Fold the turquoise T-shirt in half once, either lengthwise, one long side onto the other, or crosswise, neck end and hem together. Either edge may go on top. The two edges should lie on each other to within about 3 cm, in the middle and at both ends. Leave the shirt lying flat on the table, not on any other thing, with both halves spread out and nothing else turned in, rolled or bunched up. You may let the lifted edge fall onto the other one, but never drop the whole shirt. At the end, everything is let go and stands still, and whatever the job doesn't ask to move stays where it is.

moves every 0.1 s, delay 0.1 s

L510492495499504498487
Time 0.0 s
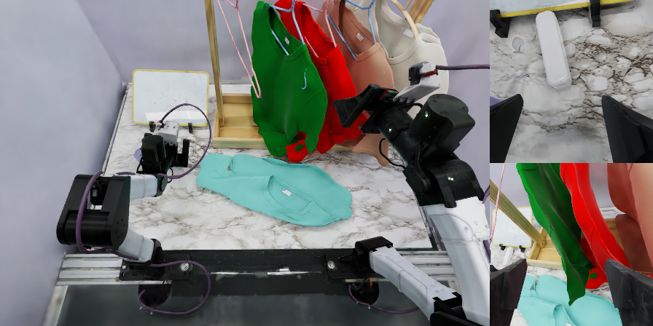C561 R559613354474512596592534521091 L432697376502546589598516489090

L520484490499508496487
L530477485498512494468
L541471483499516492477
L540477484498515492484
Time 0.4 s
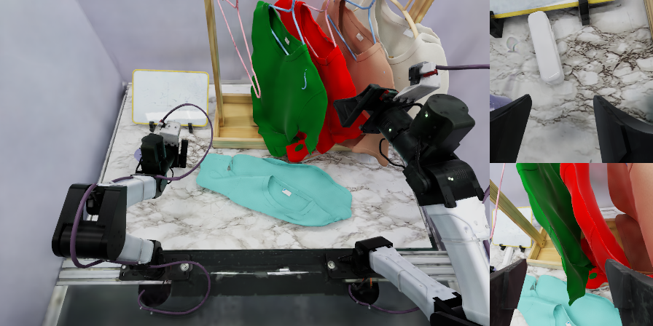C561 R559613354474512596592534521091 L436693373508547588598514484063

L540490483496514492491
L537498484496512492492
L534500486497510493494
L530499488499508493500
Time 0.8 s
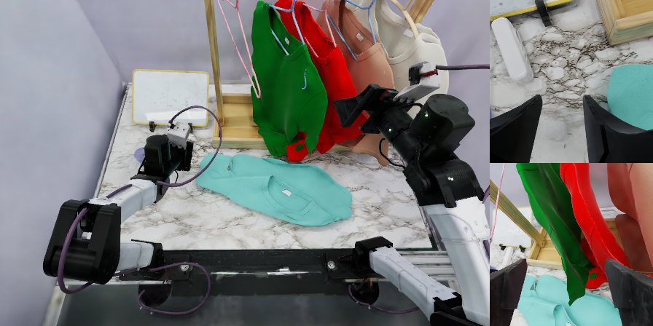C561 R559613354474512596592534521091 L447691368522549584595508470048

L520498491500505495500
L517498493500504495500
L514497495501504495500
L515497496501504495500
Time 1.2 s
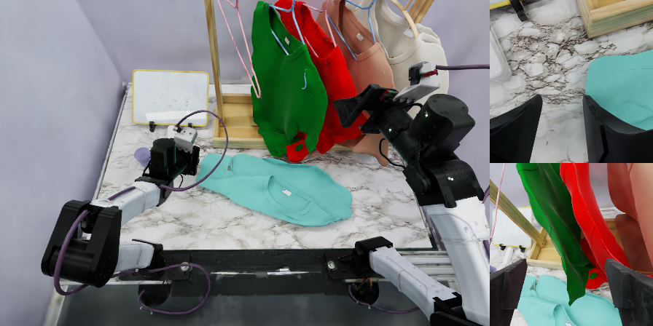C561 R559613354474512596592534521091 L452692365528550582594505465047

L515497496502504496500
L515495498503503496500
L514495499503503496500
L513495500503503496500
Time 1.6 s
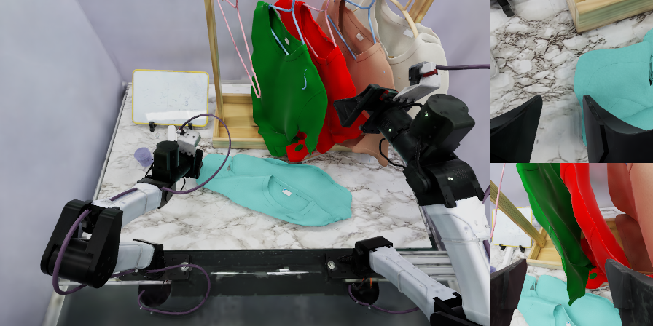C561 R559613354474512596592534521091 L455694363531551580593503462047

L510495501503502496500
L508495502503502496500
L507495502502501497500
L506495502502501497500
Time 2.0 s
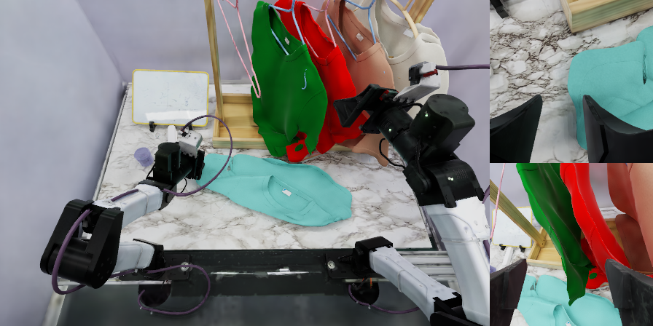C561 R559613354474512596592534521091 L456694362532550580592502461047

L506495502502501497500
L506495502502501497500
L505495502502501497500
L504497501
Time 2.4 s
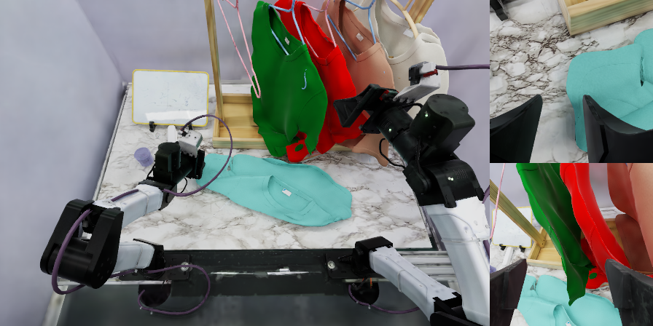C561 R559613354474512596592534521091 L457693363533549581592501461047

L502498500
L501500500
hold
hold
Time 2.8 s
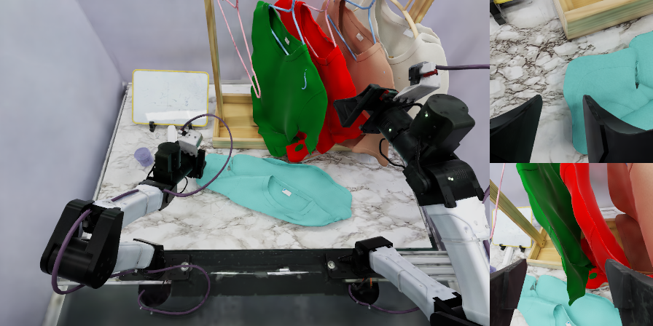C561 R559613354474512596592534521091 L458693363535548581592500461047

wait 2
L500502497
L500504494
L500504494
L500502494
L500498496
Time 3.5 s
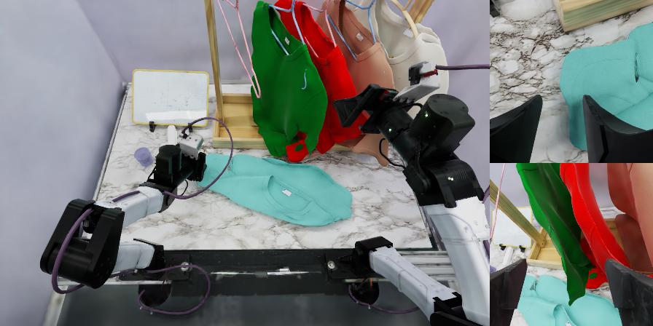C561 R559613354474512596592534521091 L458695361535549580592500460047

L499496497
L499496497502499501500
L499495497503499501500
L499495497503499501500
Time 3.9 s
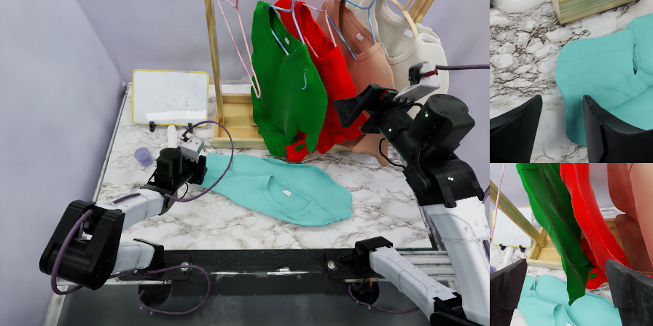C561 R559613354474512596592534521091 L459697359536550579591499459047

L497498499502498501500
L497499502503498501500
L497499503503498500500
L496502503502498501500
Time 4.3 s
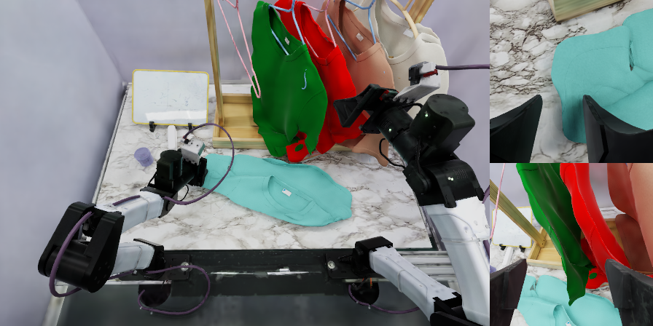C561 R559613354474512596592534521091 L459697357537550579591499458047

L497505503502498501500
L496504503501497501500
L496505502501497501500
L497504503502498501500
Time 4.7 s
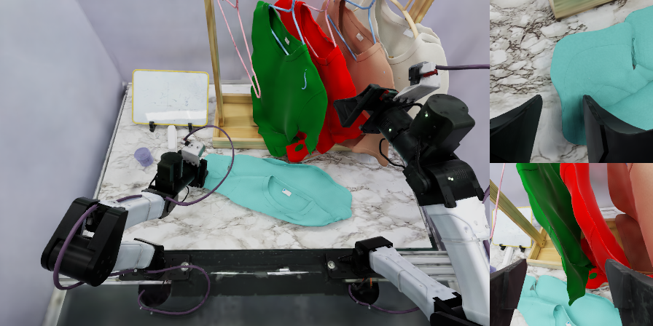C561 R559613354474512596592534521091 L459699357537549579591499458047

L496504503502498501500
L496506503
L496508501
L496509500499498502500
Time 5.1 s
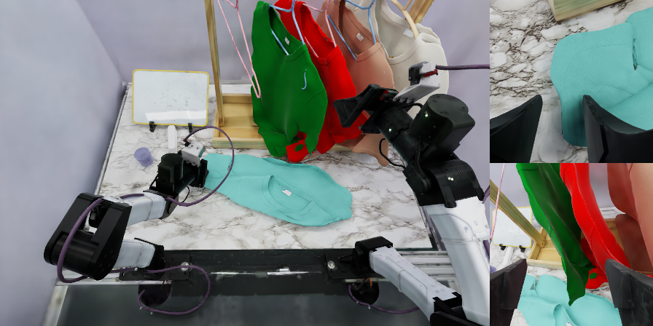C561 R559613354474512596592534521091 L460700358537547580591500458047

L500500500500500500500
L500500500
hold
hold
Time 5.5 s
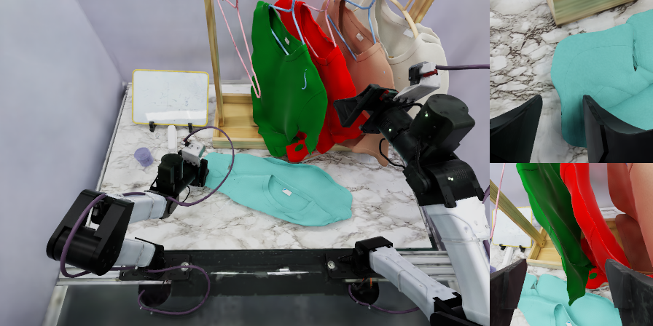C561 R559613354474512596592534521091 L460700359537546581591500458047

L498500497
L498498495
L498499495500500500460
L498499495500500500460
L498501496499500500466
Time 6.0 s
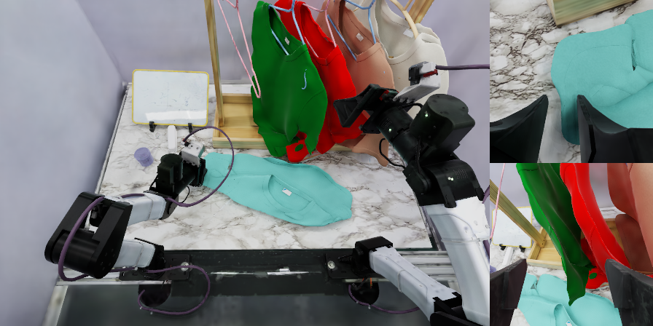C561 R559613354474512596592534521091 L460699358538545581591500458022

L499500498500499501491
L499499499500500501492
L499499499500500501492
L499499499
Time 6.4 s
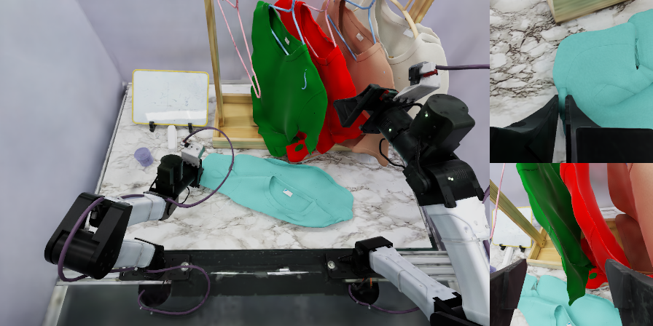C561 R559613354474512596592534521091 L460699358538546581591499458009

hold
hold
hold
hold
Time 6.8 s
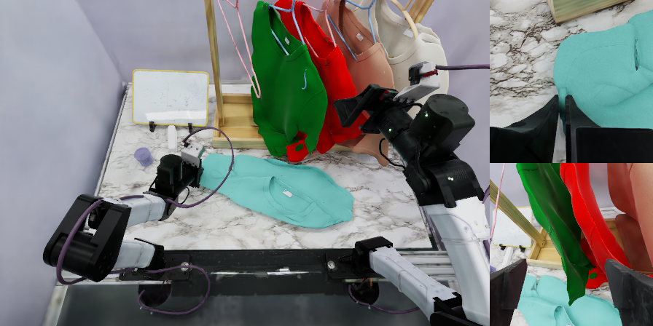C561 R559613354474512596592534521091 L459699358538546581591499458009

hold
hold
hold
L496487499500501501508
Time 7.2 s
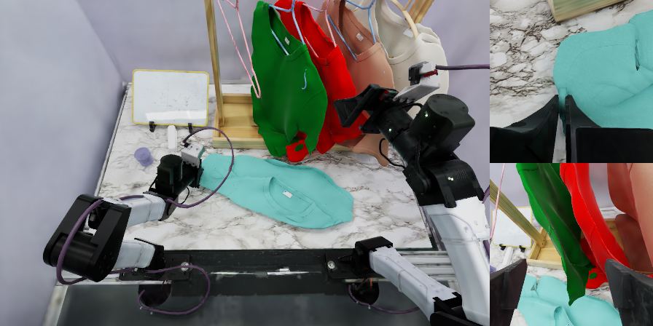C561 R559613354474512596592534521091 L459699358537546581591499458009

L493474497
L487455496499503502500
L484441497499506502500
L479435498497508502500
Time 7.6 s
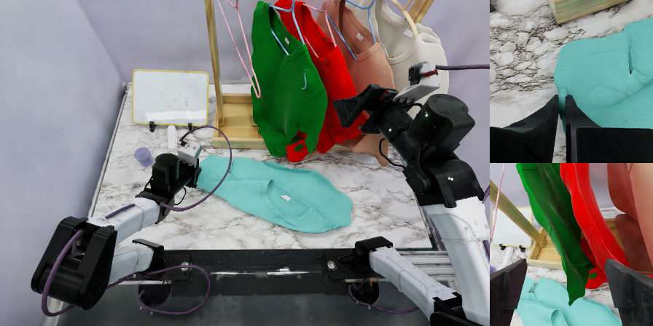C561 R559613354474512596592534521091 L458691356538545581590500457009

L476438493496510502500
L479442488494511502500
L485442484494512501500
L495440483495511500500
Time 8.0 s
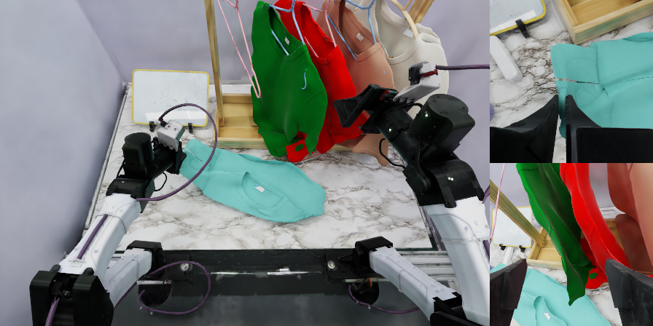C561 R559613354474512596592534521091 L449670356540545580589502454009

L502438483496510499500
L505458486497507499500
L503477490497505499500
L501494494497503499500
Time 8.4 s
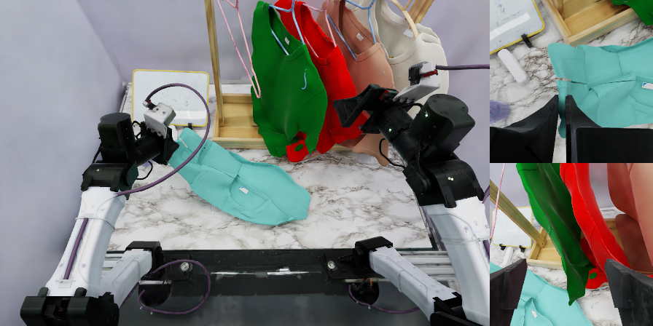C561 R559613354474512596592534521091 L449653353546547576585502448009

L500497498498502499500
L500492502
L499490504
L500489505
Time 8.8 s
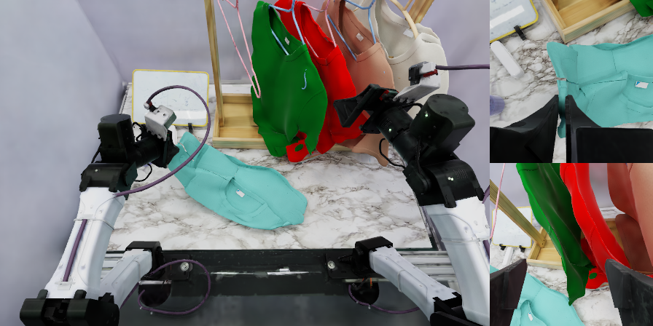C561 R559613354474512596592534521091 L449654351547550573585499447009

L500490504
L501493503
L500497501
hold
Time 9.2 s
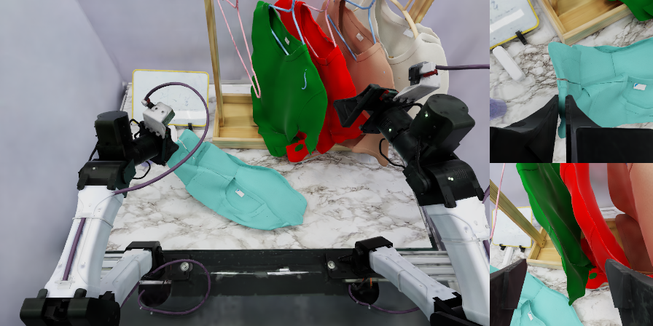C561 R559613354474512596592534521091 L449652351548548573584500446009

hold
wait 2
L511487497
L522476494
L532470490501498501500
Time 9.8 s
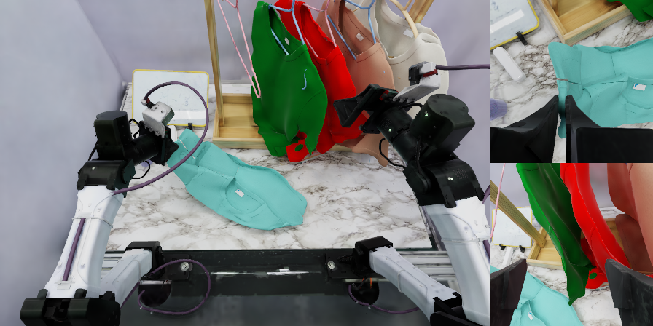C561 R559613354474512596592534521091 L450650351548548573583500445009

L537472486500496501500
L533480485498492501500
L518489489497490500500
L517493490498489500500
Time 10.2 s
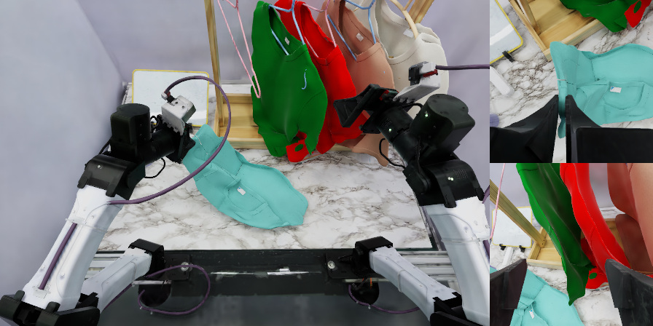C561 R559613354474512596592534521091 L464641347553546571579503439009

L521498491498488501500
L531498487499490502500
L525497491500491501500
L520499495501488500500
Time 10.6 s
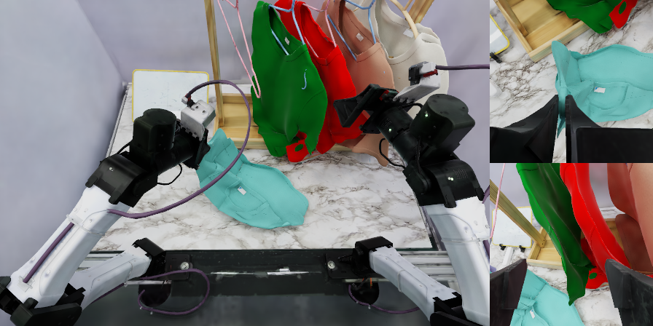C561 R559613354474512596592534521091 L475639341552548571579504439009

L521501495501487500500
L531501492502488501500
L526499494502490500500
L524499497503489499500
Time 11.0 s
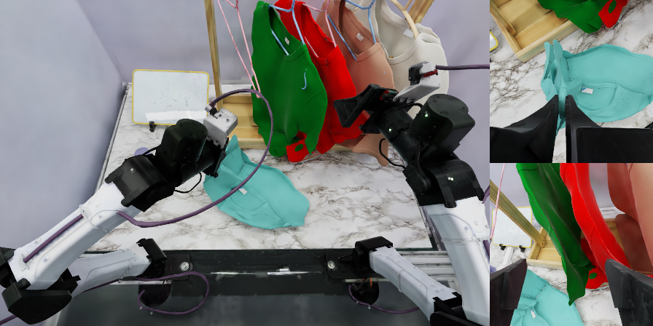C561 R559613354474512596592534521091 L485641337549551571580506440009

L524499497503488498500
L532499494504489498500
L529498494504491498500
L527500496504490498500
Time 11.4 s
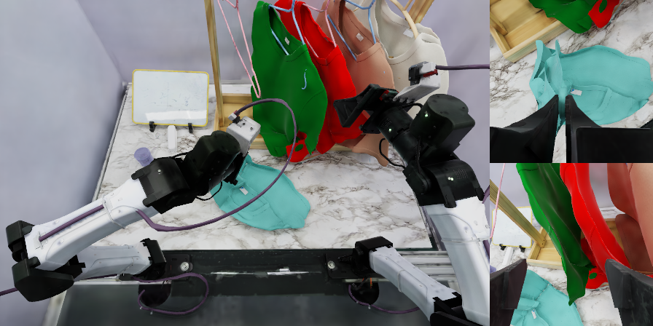C561 R559613354474512596592534521091 L495643333546552572581509442009

L527500496505489497500
L534502493505490498500
L529502494505492497500
L526505495505491498500
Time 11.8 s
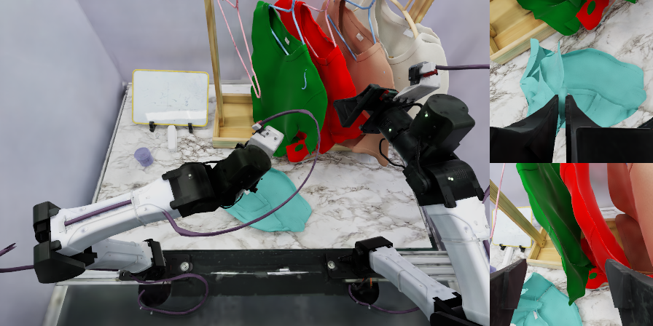C561 R559613354474512596592534521091 L506646329543552574582512444009

L525507496506490497500
L532511493506490498500
L527510493505492498500
L523513495505491499500
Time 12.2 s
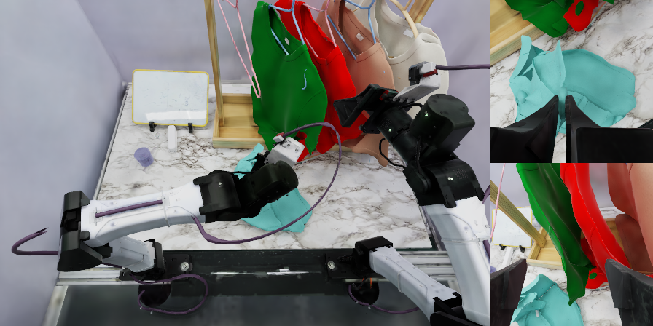C561 R559613354474512596592534521091 L516651326541551575583514446009

L521515496505490498500
L526521494506490499500
L521520493505492499500
L519523493505492500500
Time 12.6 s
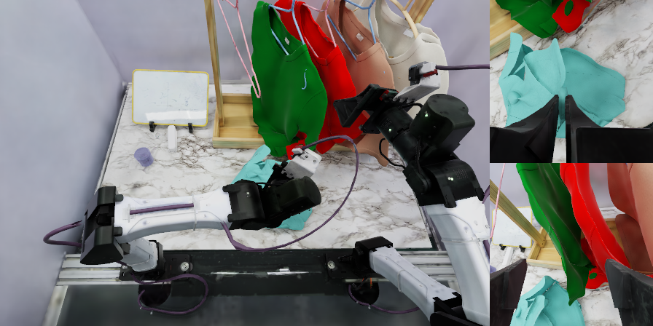C561 R559613354474512596592534521091 L525657324538550578584517448009

L518524494505491500500
L521528494505490501500
L516523495505491501500
L514523494506491501500
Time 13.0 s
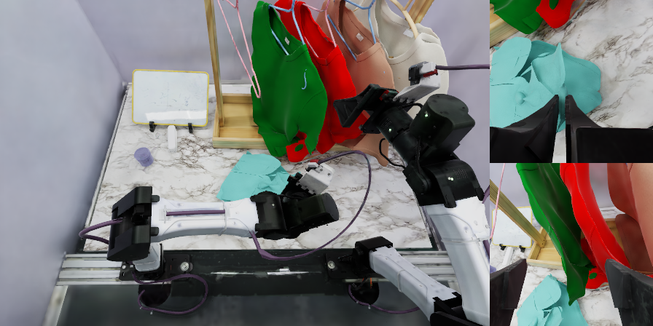C561 R559613354474512596592534521091 L533667321534551579585519451009

L514520494507491500500
L516523494507491501500
L512524495507492502500
L507521496507492502500
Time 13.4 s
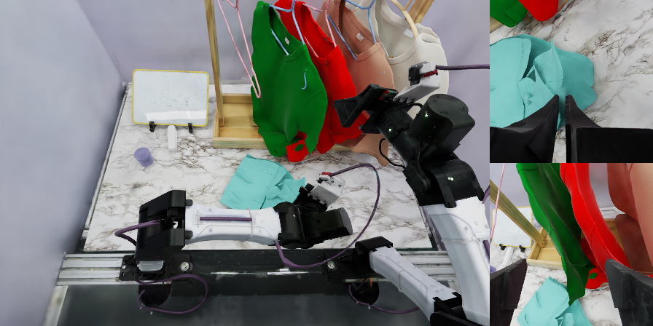C561 R559613354474512596592534521091 L540676318531551580586521453009

L503513498507492501500
L502509499507492501500
L500508499507493502500
L498508498507494502500
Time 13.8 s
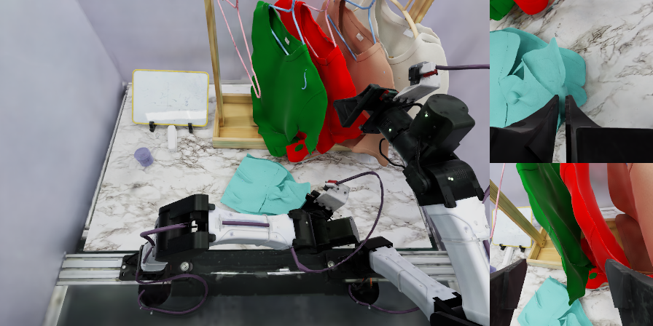C561 R559613354474512596592534521091 L544682317528551582587523456009

L495505498507495502500
L495504498507495502500
L496504498506495502500
L497506498506495502500
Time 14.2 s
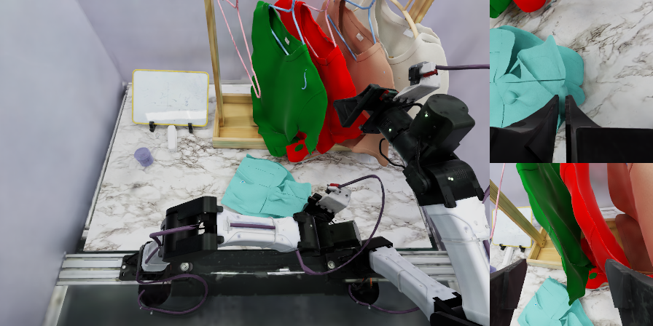C561 R559613354474512596592534521091 L545684317526550583587524458009

L497507497506495503500
L495505497506495502500
L493502497505496502500
L492501497505496502500
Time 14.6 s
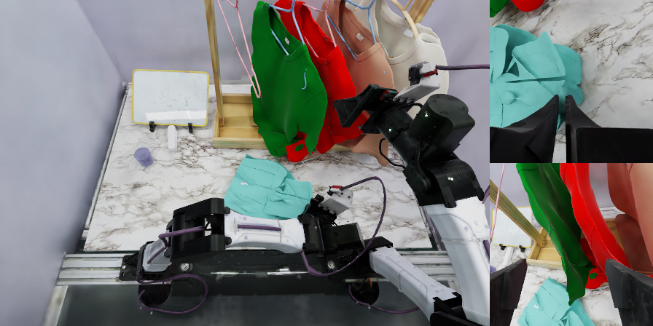C561 R559613354474512596592534521091 L546686317524549584588525460009

L492500497505496502500
L492500497505497502500
L492500497505497502500
L492501497504497502500
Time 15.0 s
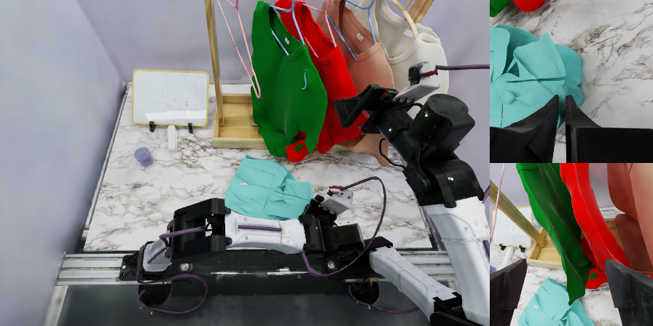C561 R559613354474512596592534521091 L546686317524548584588525461009

L492502499503498502500
L493503501502498502500
L495502503
L495503502
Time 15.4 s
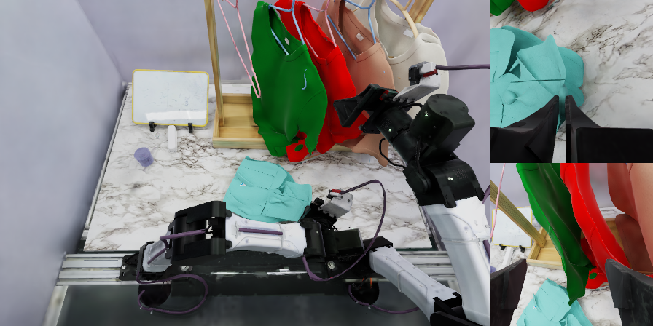C561 R559613354474512596592534521091 L545686316522546586589526463009

L496503502
L497503501
L497503501
L497503501
L498502501
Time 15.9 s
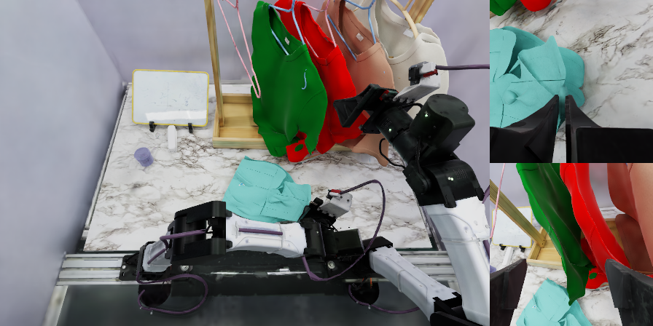C561 R559613354474512596592534521091 L545686316522546586589527464009

hold
hold
hold
L500500500500501500514
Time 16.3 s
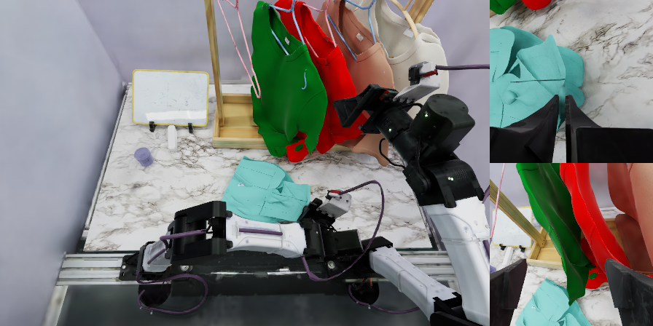C561 R559613354474512596592534521091 L544686316521546586589527464009

L500500500500501501513
L501500500500500500510
L502498500
L503497500
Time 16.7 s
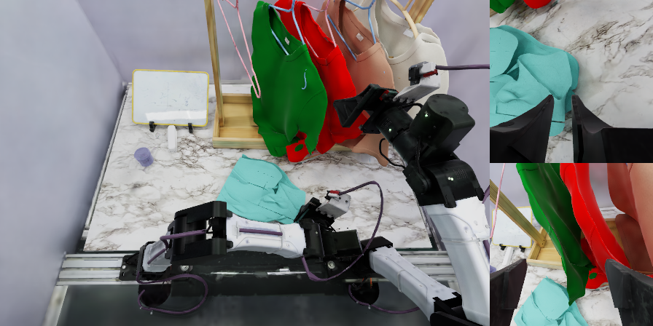C561 R559613354474512596592534521091 L544687316521546586589528464022

L503497500
L498485499499501498500
L493473499498502497500
L484456498495503495514
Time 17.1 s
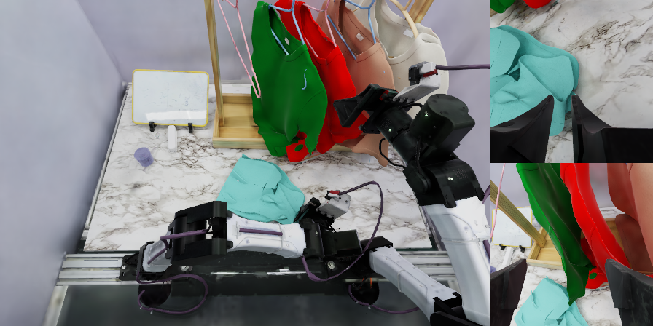C561 R559613354474512596592534521091 L544687316521546586589529463022

L476439497493505492514
L466429497491505489525
L459430499490506488515
L458445500490505491521
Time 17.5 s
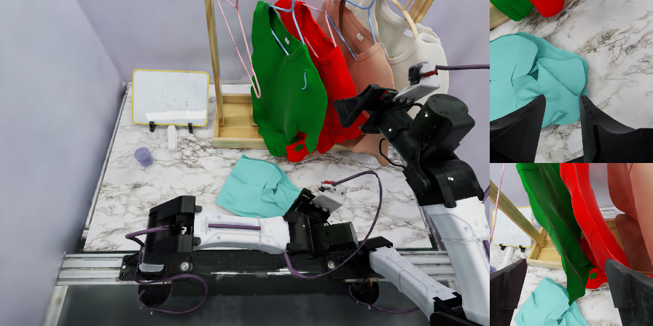C561 R559613354474512596592534521091 L537671315527548584589521459045

L460460500490506494511
L474480498492505498508
L485495497494504500500
L494503497495503501500
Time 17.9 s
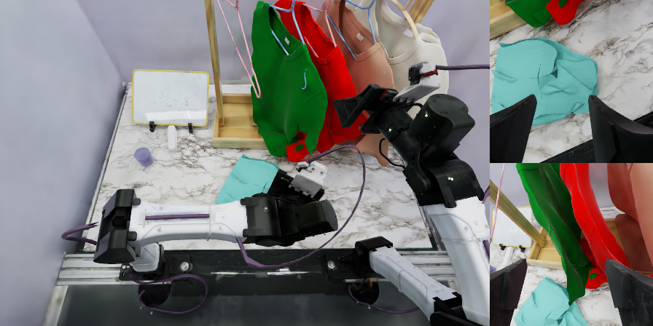C561 R559613354474512596592534521091 L527656316533550580589511456060

L497505497496503501500
L497503498496502500500
L498502499497502500500
L498501499
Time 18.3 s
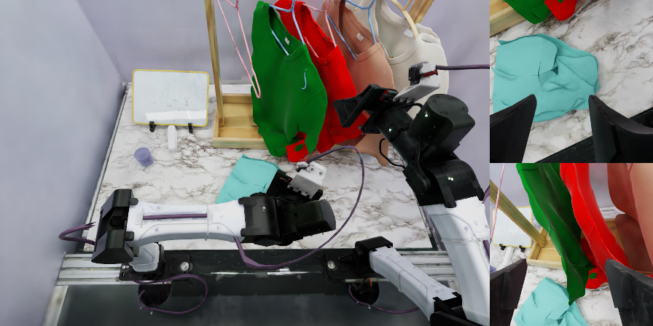C561 R559613354474512596592534521091 L526658316533552578588512454060

L498498500
L499496500
L499495500
L500496500
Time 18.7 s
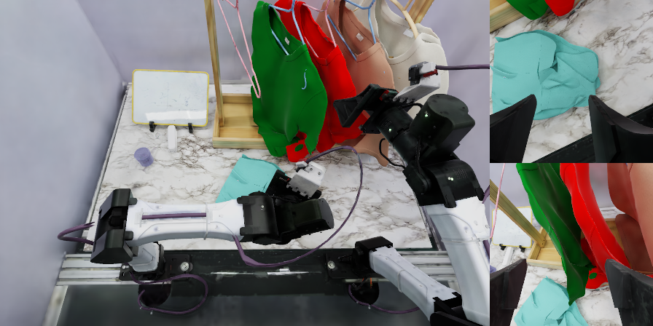C561 R559613354474512596592534521091 L525658315534554577588511453060

hold
hold
hold
hold
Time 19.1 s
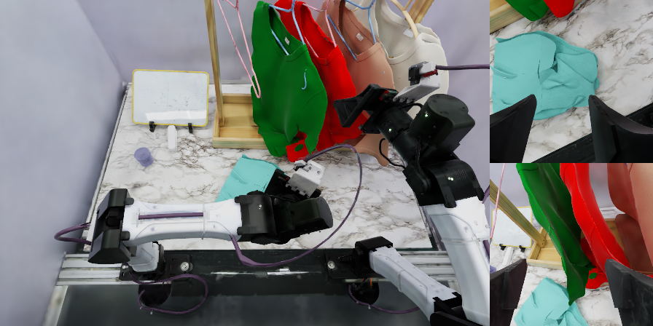C561 R559613354474512596592534521091 L525657315535554577588511453060

hold
hold
hold
hold
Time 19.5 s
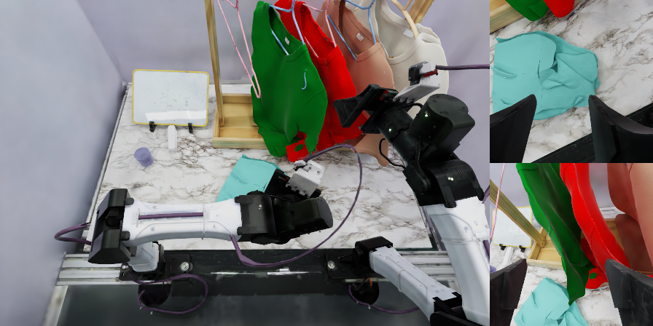C561 R559613354474512596592534521091 L525657315535554577588511453060

hold
hold
hold
hold
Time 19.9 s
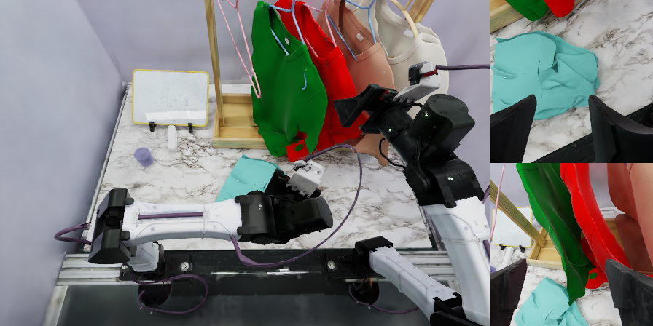C561 R559613354474512596592534521091 L525657315535554577588511453060

hold
hold
hold
hold
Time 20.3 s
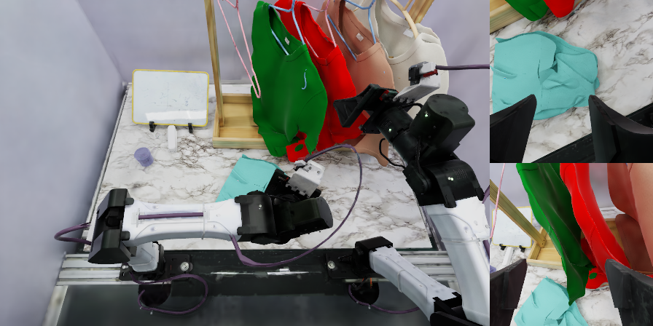C561 R559613354474512596592534521091 L525657315535554577588511453060

done
